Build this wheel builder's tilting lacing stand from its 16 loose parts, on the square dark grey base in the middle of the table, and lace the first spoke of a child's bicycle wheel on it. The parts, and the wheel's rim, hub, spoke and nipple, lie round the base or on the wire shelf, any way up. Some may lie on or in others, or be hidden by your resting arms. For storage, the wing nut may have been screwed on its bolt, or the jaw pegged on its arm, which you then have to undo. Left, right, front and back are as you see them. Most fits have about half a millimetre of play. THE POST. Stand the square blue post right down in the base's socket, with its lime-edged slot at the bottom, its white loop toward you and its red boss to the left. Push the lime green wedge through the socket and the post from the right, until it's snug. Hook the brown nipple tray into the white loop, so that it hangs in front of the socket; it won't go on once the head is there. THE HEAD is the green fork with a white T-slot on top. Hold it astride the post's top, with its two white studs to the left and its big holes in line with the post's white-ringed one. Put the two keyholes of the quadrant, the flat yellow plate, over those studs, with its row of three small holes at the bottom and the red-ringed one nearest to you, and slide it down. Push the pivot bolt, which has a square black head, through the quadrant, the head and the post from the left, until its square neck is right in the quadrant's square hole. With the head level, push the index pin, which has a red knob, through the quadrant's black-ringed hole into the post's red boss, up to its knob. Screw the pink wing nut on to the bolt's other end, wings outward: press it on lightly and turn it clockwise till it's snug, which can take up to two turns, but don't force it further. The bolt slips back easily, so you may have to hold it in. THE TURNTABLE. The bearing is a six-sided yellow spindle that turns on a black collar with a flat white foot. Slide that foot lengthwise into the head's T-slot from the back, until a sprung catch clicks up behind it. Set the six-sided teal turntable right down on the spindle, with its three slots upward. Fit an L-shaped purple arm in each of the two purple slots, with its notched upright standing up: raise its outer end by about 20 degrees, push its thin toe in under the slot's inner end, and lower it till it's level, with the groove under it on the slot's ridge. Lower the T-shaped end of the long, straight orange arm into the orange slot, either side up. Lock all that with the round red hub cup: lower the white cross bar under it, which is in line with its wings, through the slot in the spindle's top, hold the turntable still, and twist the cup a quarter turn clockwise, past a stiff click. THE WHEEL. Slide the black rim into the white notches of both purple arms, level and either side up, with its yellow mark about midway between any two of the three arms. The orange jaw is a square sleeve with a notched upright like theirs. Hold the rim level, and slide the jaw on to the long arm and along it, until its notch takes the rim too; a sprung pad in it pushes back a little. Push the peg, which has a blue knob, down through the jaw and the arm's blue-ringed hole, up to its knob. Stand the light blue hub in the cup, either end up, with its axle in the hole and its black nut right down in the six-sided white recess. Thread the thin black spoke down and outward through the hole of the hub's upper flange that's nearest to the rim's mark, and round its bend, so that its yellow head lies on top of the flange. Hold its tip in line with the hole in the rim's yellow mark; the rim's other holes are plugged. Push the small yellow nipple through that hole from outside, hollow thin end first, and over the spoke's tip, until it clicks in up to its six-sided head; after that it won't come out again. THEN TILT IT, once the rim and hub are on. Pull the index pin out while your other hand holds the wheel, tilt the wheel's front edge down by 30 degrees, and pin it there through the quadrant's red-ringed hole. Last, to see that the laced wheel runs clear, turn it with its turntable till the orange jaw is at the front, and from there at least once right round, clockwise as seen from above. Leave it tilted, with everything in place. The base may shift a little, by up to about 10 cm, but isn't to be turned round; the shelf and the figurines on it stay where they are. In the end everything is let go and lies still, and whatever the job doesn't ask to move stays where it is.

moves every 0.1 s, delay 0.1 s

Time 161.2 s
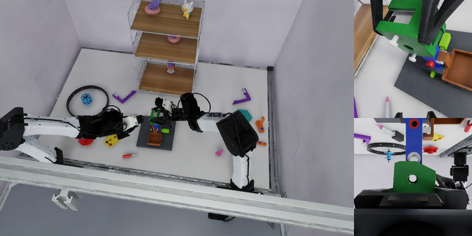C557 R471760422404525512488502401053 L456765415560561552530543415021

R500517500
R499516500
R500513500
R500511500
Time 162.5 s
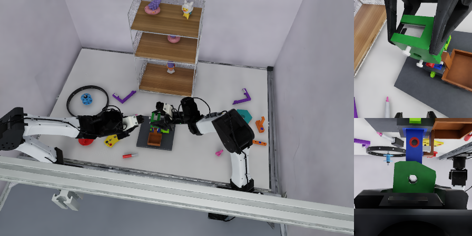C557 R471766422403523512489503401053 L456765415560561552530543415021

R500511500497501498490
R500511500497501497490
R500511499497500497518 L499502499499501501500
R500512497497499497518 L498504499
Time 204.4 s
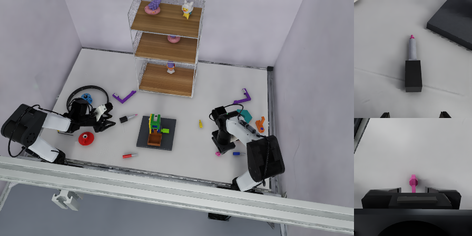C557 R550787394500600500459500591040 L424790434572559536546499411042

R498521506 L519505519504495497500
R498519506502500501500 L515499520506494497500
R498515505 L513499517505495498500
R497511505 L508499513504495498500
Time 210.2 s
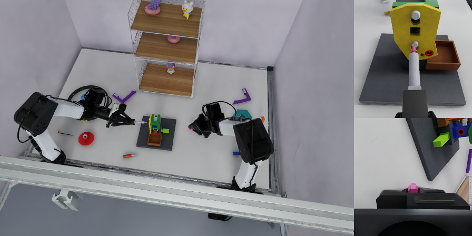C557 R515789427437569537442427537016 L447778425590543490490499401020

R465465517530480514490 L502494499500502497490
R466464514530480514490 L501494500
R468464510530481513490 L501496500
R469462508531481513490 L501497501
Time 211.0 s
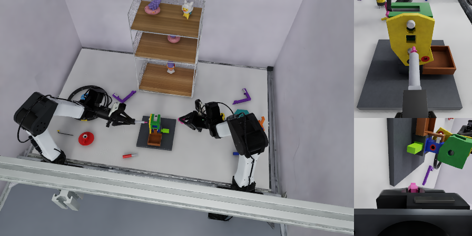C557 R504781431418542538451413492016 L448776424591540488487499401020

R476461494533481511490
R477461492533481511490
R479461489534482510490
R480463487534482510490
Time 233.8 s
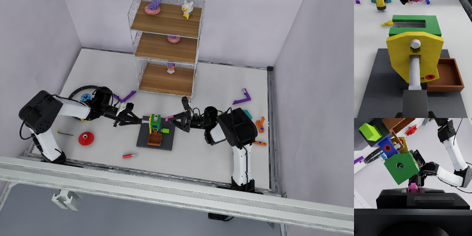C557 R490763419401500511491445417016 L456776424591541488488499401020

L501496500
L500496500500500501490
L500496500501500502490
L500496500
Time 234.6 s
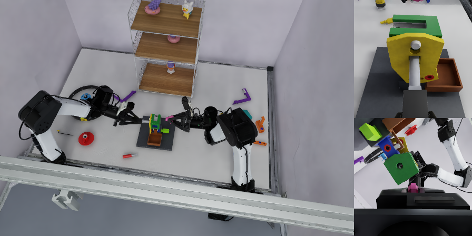C557 R490763419401500511491445417016 L456775424589543488488497401020

L501496500
L501497500
L501497500501500501490
L501497500
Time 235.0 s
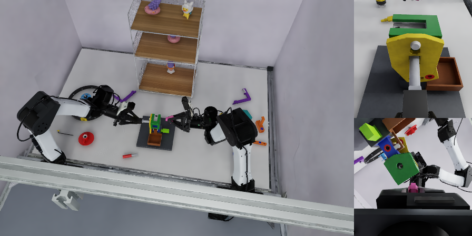C557 R490763419401500511491445417017 L456775424588545489488498401020

L501496500
L501497500
L501497500501501501490
L501497500
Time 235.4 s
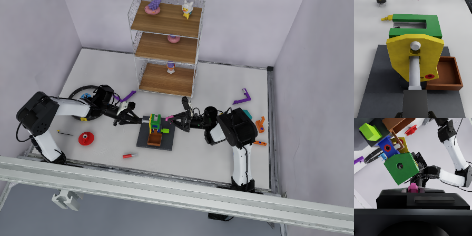C557 R490763419401500511491445417017 L456774424588547489489498401020

L501496500
L501497500501500501490
L501497500
L501496500
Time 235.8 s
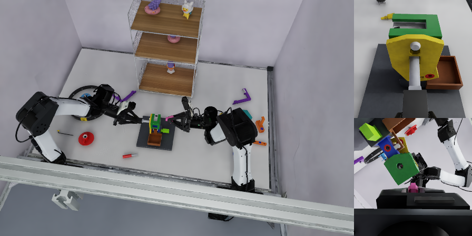C557 R490763419401500511491445417017 L456774424587548489489498401020

L501496500501501501490
L501496500
L502496500
L502495500
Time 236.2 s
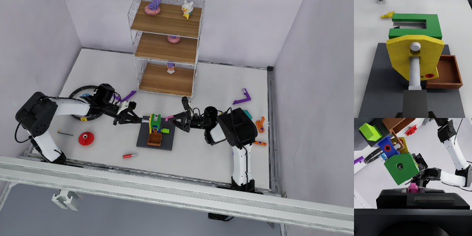C557 R490763419401500511491445417017 L456774424586550489488498401020

L502496500
L502496500
L502496500
L502496500
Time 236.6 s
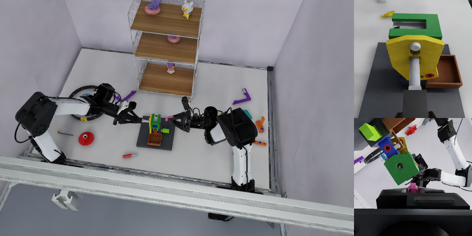C557 R490763419401500511491445417017 L456774424586550489488498401020

L502496500
L502496500
L502496500
L502496500
L503496500
L504496501
L505496500
L507496500
L508497500
L509497499
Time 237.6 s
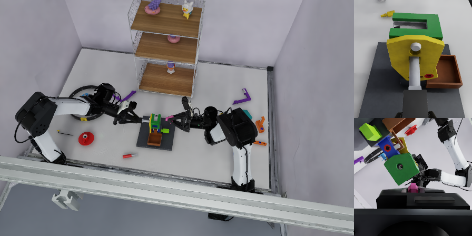C557 R490763419401500511491445417017 L456774424585551489489498401020

L508497499
L508497499
L508497499
L508497499
L508497499
L508497499
L508497499
L508497499
L510489508505499496490
L511481517508497494490
L511474525512495492490
L512467532515493490490
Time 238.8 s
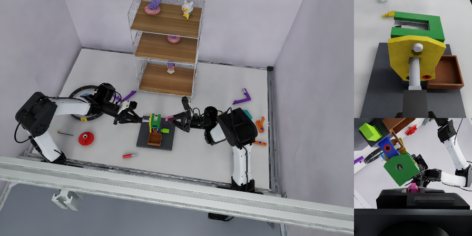C557 R490763419401500511491445417017 L457773425585551490489499401020

L509470531514493490490
L509470531514493490490
L509472520510497490490
L510475509507501490490
L510477498504505490490
L509479489501508490490
L508480479498511490490
L507481470494514490490
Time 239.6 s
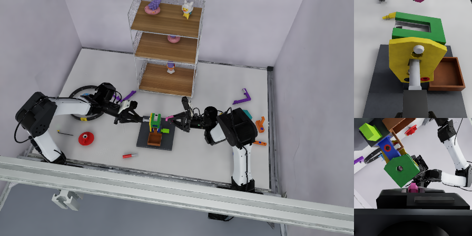C557 R490763419401500511491445417017 L457773425586551490489500401020

L506482460491517489490
L504485453488520490490
L504485456488519490490
L504485456488519490490
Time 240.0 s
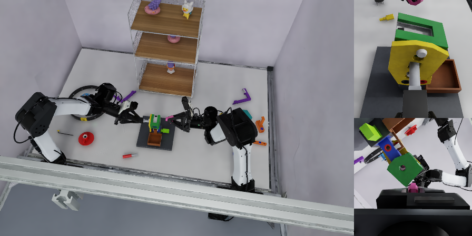C557 R490763419401500511491445417017 L458772423586550489487499401020

L505484466492515490490
L506483477495512490490
L507482487498508490490
L508481496502505491490
L509479506505502491490
L509477516508499491490
L509474526511495491490
L510472535514492491490
L510472534514492491490
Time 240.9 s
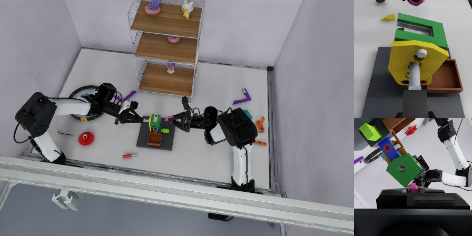C557 R490763419401500511491445417017 L458772424586551490488500401020

L511472532513493491490
L510477520509497491490
L510482509505500492490
L509487500502503493490
L507492490498506494490
L506492481495509494490
L505493471491512494490
L504494461488515493490
L503495452485518493490
L502495452485518493490
L502494459488516493490
L502494466490514494490
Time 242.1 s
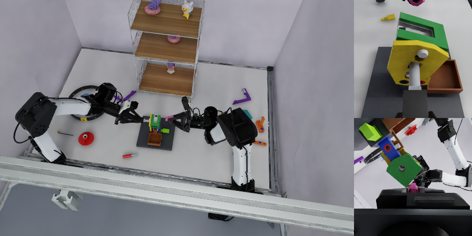C557 R490763419401500511491445417017 L458772424586551489488499401020

L502494472492512494490
L502493476493510494490
L502493480494509494490
L501493483495508494490
L501492486496507494490
L501492488497507494490
L501492491498506494490
L501491494499505494490
L501491494499505494490
L500491493499505494490
L501492493499505494490
L500492493499505494490
L500491493499505494490
L500491493499505494490
L500500500500500500490
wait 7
L501495510503497499490
L501489521507494498490
L502484531511490497490
L502479541514487495490
L504479538514488495490
L504480537514489495490
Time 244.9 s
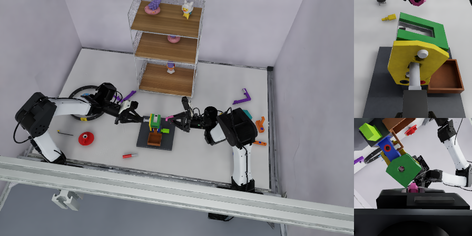C557 R490763419401500511491445417017 L458772424585551490488500401020

L505482526510493495490
L506484515507497495490
L507487505504500495490
L507489496501504495490
L506490487498507495490
L505491477495510495490
L505492468492513495490
L504494458488517494490
L504494459489516494490
L504494460489516494490
L504492471492512495490
L504491481496509495490
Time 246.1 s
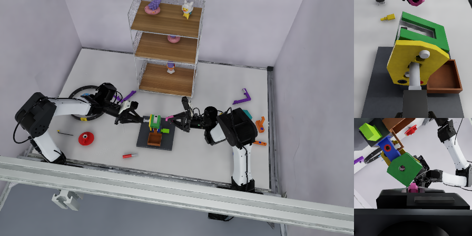C557 R490763419401500511491445417016 L458772424585551490488500401020

L505490491499505495490
L505489501502502495490
L505487511505498495490
L504485521508495495490
L503482531511491495490
L503480541514488495490
L504480539514488495490
L504480537513489495490
L503486526509492496490
L503492515505496498490
L502498505502499499490
L501504494498502500490
L500504486494505500490
L500505476491508500490
L499506466488511500490
L499507456485515500490
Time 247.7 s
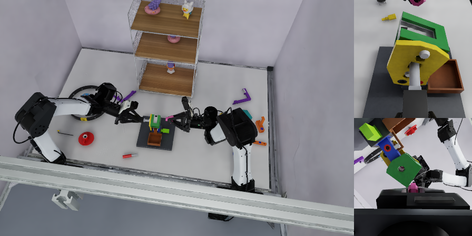C557 R490763419401500511491445417016 L458772424585551490488500401020

L499507457485514500490
L499505466488512499490
L500505472490509499490
L500505478492508500490
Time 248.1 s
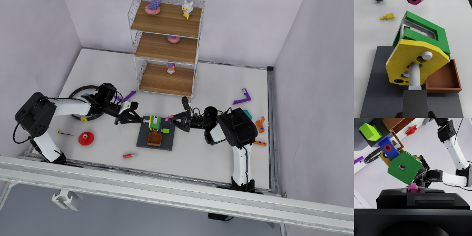C557 R490763419401500511491445417016 L458772423585551490488500401020

L500504482493506500490
L500504486495505500490
L501503489495504500490
L501503491496503500490
L501503494497502500490
L501503497498501500490
L502502499499500500490
L502502499
L503502499
L503502499
L503502499
L504502499
L504502498
L500500500500500500490
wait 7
L497502511502495502490
L495504523505490504490
L492506535508485505490
L490508545510480507490
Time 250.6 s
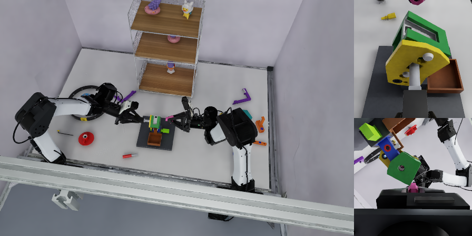C557 R490763419401500511491445417017 L458772424585552491489500401020

L491508543510481507490
L492507541509482507490
L494509530506486506490
L494512520503490506490
L495514509500493506490
L496516499497497506490
L495518491494500507490
L495518481491503506490
L494519472488506506490
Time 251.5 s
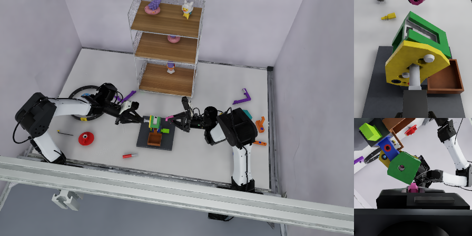C557 R490763419401500511491445417017 L459772423585552491488501401020

L494520462484509506490
L495520463484509506490
L495520464484509506490
L495519474488505506490
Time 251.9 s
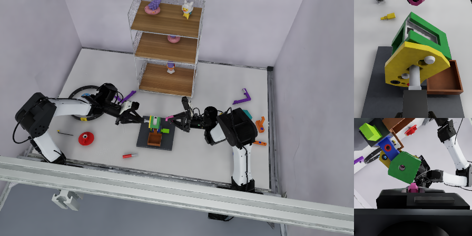C557 R490763419401500511491445417017 L459772423585552490489500401020

L496518485492502506490
L497517495495498507490
L497516505498495507490
L497514515501492506490
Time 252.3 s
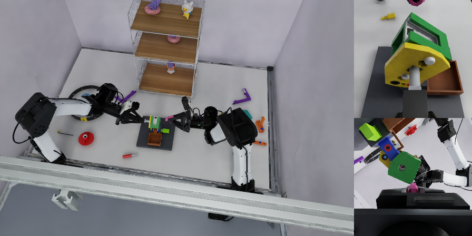C557 R490763419401500511491445417017 L459772423585553491489501401020

L495512526504488506490
L494510535506485506490
L494508545509481506490
L494508543509482506490
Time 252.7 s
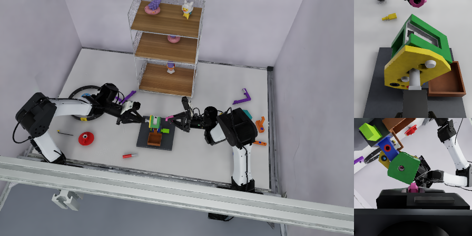C557 R490763419401500511491445417017 L460772424584553492489502401020

L495508541508482505490
L497506531506487504490
L500505521504491503490
L502504511502496501490
L505503501499500500490
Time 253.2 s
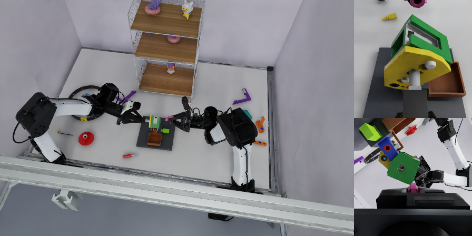C557 R490763419401500511491445417017 L460772424584553492489501401020

L504504493496502500490
L504505484493506500490
L503507474490509500490
L502508464487512500490
L503507471489510500490
L503507478491507500490
L503506484493505500490
L503505488495504500490
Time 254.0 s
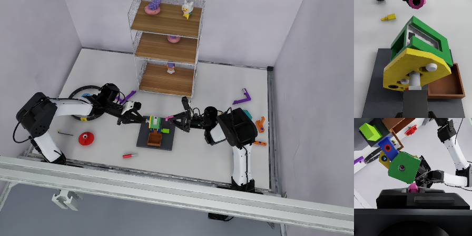C557 R490763419401500511491445417017 L461772423584553491489501401020

L503505492496503500490
L503505495497502500490
L503504498498501500490
L503504501499500500490
L503503503500499500490
L503503506501498500490
L503503506
L504503506
L504503506
L504503506
L504503506
L504503505
L500500500500500500490
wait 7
L503500500
L505500500
L508500500
L510500500
L513500499
L515500498
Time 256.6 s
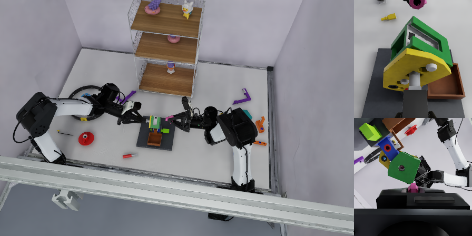C557 R490763419401500511491445417017 L461772423584553491490500401020

L515500499
L514500499
L514500499
L514500499
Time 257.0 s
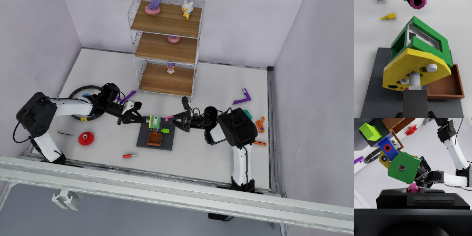C557 R490763419401500511491445417017 L461772423584553491490499401020

L514500499
L514500499
L514500499
L514500499
L511500499
L508500500
L506500500
L507501500
L507500500
L507500500
L507500500
L507500500
L507501500
L507500500
L507500500
L507500500508501498490
L506500500515501497490
L505500500522501496490
L504500500528500495490
L503500500530500495490
L502500501530500496490
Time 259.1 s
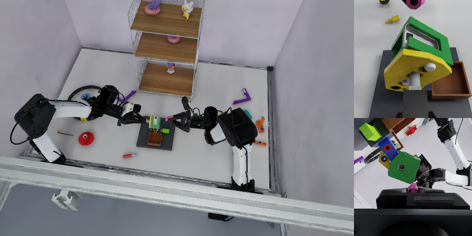C557 R490763419401500511491445417017 L461772423585552500490517402020

L502499501530500496490
L501499501530500496490
L501499501529500496490
L500499501529499496490
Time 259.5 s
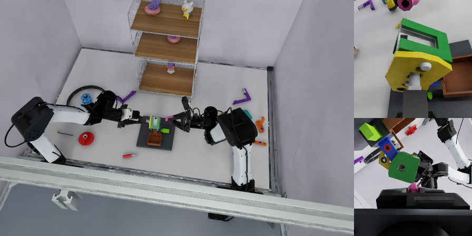C557 R490763419401500511491445417017 L461772423587549510489537408020

L500499501528499496490
L500499501528499496490
L499498501521499497490
L499498501515499498490
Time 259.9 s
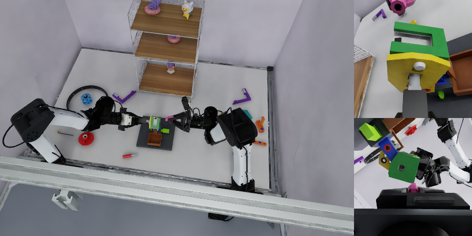C557 R490763419401500511491445417017 L461772423588543520490558419020

L500499501503499499490
L500499501495499500490
L500499500497499499490
L500499500500499499490
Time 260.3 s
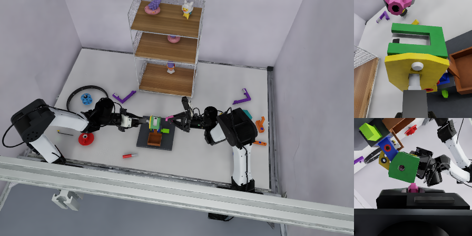C557 R490763419401500511491445417017 L461772423588542521490561422020

hold
L499499500
hold
L498499501
L498499501
L498499500
L500500500500500500490
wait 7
L498500500
L496500501
L496500501
L496500500
L496500500
L496500500
L496500500
L496500500
L496500500
L497500500
L492509502498498503490
L489518503497496507490
L485527504496493510490
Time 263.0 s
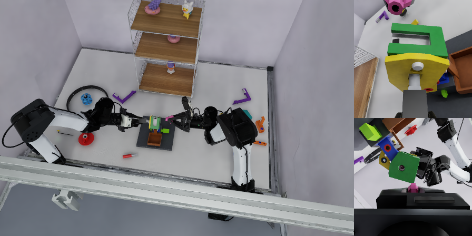C557 R490763419401500511491445417017 L461772423588542521489561422020

L482535506494491514490
L482532514496487513490
L481529523498483512490
L481526531500479512490
L480522538502476512490
L484526529500480512490
L488529519498484512490
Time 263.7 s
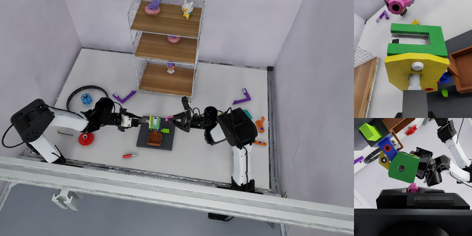C557 R490763419401500511491445417017 L461772423588542521489561422020

L491532511496489513490
L493534502494493513490
L493537495492496513490
L494539487490500513490
L494542479488503514490
L495544470486507514490
L495544471486507514490
L495543471486506514490
L493541481489502514490
L492539490491498514490
L491537499492494513490
L489534507494491513490
L487531515496487513490
L485528524498483512490
L483525532500479512490
L481523539502476511490
L485526529500480512490
L487529520498484512490
L487529520498485512490
L488531515496487512490
L489532510495489512490
L490534506494491513490
L491534504494492513490
L494527507496492510490
L497520509497492507490
L497520509497492508490
L497520509497492508490
L496520509497492508490
L496520509497492508490
L500500500500500500490
hold
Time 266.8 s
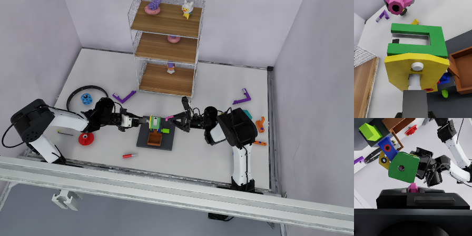C557 R490763419401500511491445417016 L461772423588543522489561422020

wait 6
L499502499497500501490
L497504498494500502490
L496504498492500502490
L496504498490500502490
L495503498490500502490
L495503498489500502490
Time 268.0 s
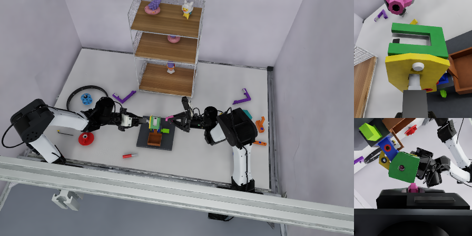C557 R490763419401500511491445417016 L461772423588544520489559420020

L494503498489500502490
L494503498489500502490
L493502499490500502490
L493501500490500502490
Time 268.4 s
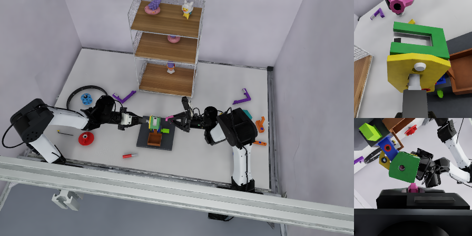C557 R490763419401500511491445417016 L461772423587545517489554416020

L493502500492500502490
L493502500493500501490
L493502500494500501490
L493502500495500501490
